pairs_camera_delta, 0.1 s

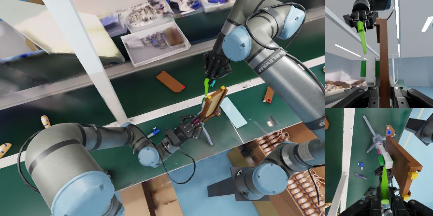R 183 -111 709, -25 74 62, 58 63 -52, 17. L 180 40 812, 73 -67 -15, 57 72 -40, 18. Camera 1008, -2 -46 -89

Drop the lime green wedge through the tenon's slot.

R: position x=+0 y=+0 z=+0 rotation rx=+0.0 ry=+0.0 rz=+0.0 grip=-17 | L: position x=-2 y=-2 z=+1 grip=-18
